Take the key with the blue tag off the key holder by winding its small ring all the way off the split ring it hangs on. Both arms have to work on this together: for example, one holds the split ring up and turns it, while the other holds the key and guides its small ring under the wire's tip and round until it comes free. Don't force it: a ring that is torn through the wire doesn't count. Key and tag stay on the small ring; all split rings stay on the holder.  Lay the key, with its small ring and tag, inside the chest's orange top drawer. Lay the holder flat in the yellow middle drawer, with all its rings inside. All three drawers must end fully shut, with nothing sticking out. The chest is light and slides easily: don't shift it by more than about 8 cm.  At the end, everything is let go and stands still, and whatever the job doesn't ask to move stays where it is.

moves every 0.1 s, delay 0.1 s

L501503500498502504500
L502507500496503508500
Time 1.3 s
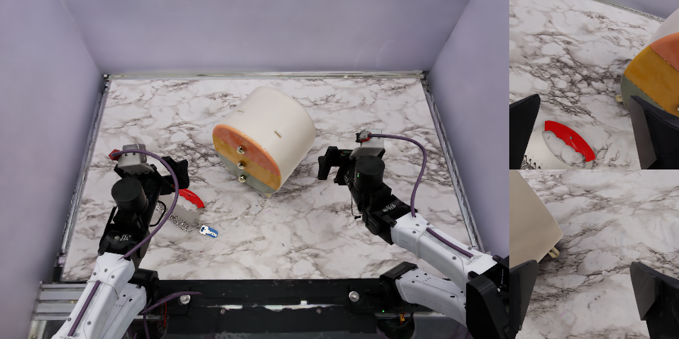C560 R554703372489530595598517506092 L443693366511515598595468495091

L504512500493506514495
L505513500491509519495
L506511499490511522492
L509505499491514523495
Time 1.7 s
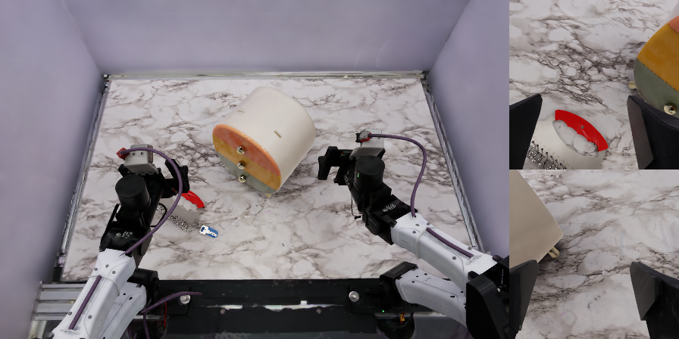C560 R554703372489530595598517506092 L443699366511526596597478495086

L509503498492516524493
L509505497492517524500
L508506496491517524494
L509506496491518523500
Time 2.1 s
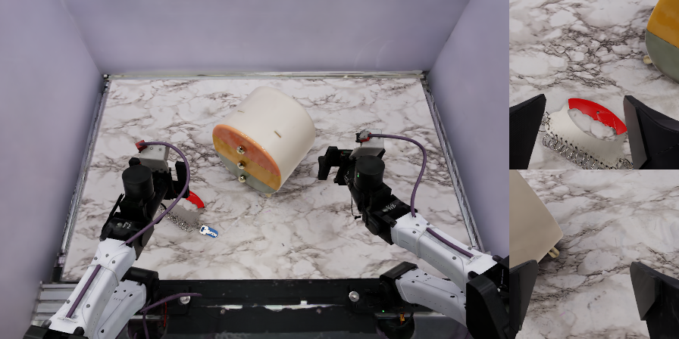C560 R554703372489530595598517506092 L445703365515539591599498485079

L508504496492519522494
L508504495492519521500
L508504494492520521493
L509502495492521520495
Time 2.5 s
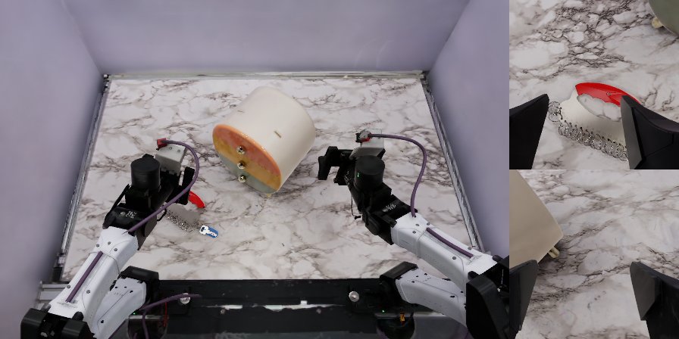C560 R554703372489530595598517506092 L447708364518553583594516469073

L508502494492522520493
L508502494492523519500
L508502493492524519494
L509502493492524518500
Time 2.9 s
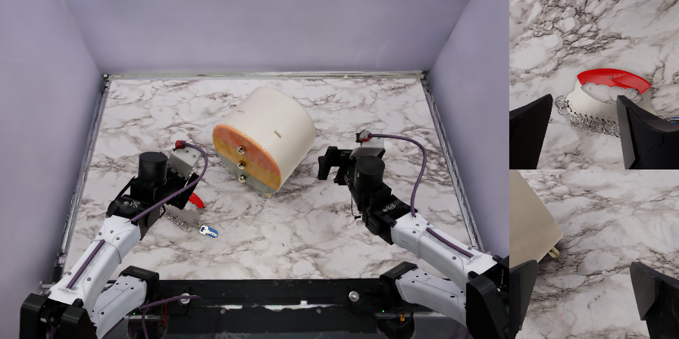C560 R554703372489530595598517506092 L448711362521565573582529451066

L509501492492524517494
L509501491492525516500
L508500491492525515493
L508500491492526515495
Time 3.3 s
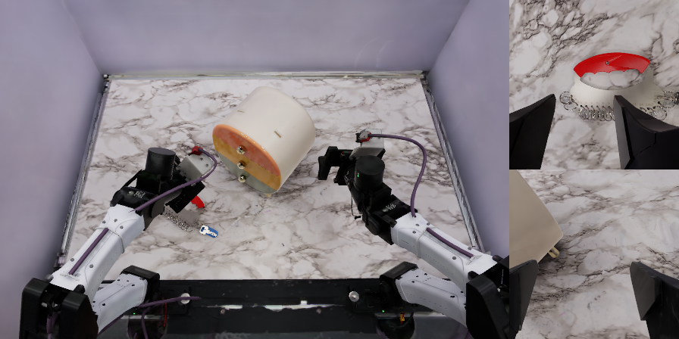C560 R554703372489530595598517506092 L450714360522575563565536433059

L509500491491526514493
L510500490491527514500
L510500490491527513494
L509499489490528512500
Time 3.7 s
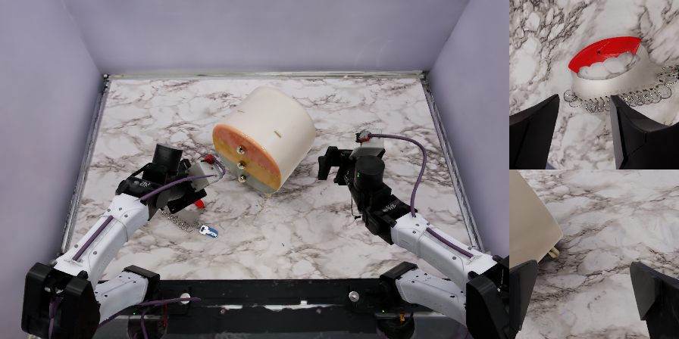C560 R554703372489530595598517506092 L452716358522583550544538418052

L509499488490528511494
L509499488490528510500
L510499487489528509493
L510499486489528509500
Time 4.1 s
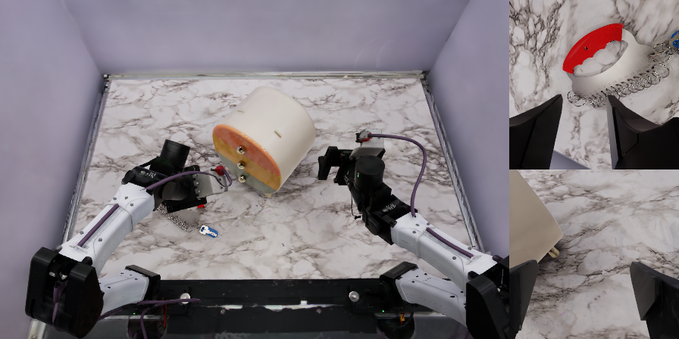C560 R554703372489530595598517506092 L453717355522590537519534408046

L510498486489529508493
L510498484488529507500
L510498484488529506494
L510498483487529506500
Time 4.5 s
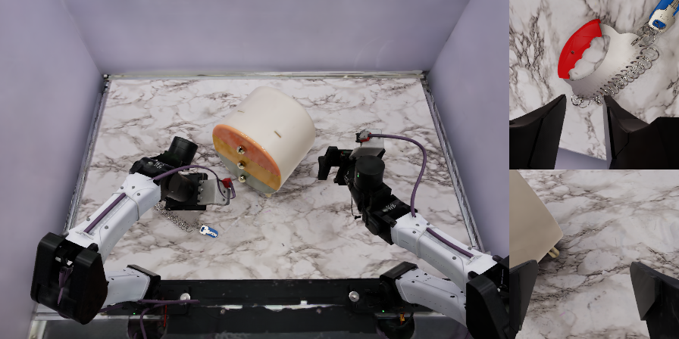C560 R554703372489530595598517506092 L455718353520595526497527404039

L511497482486529505494
L510497482486528504495
L508496484489522502500
L507496483489521501495
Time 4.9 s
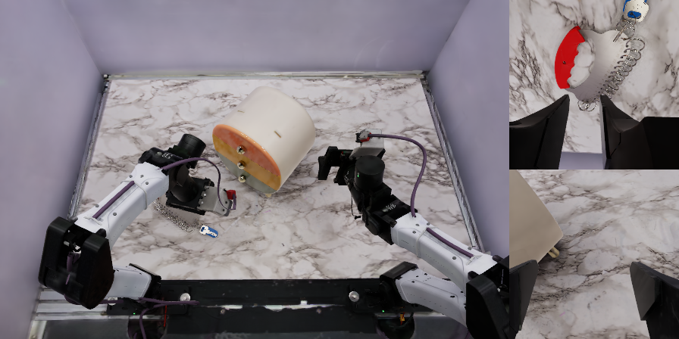C560 R554703372489530595598517506092 L457718350517598510469515406032

L508496482489521501500
L509495484489520501500
L509496484489518501500
L507496484489517500500
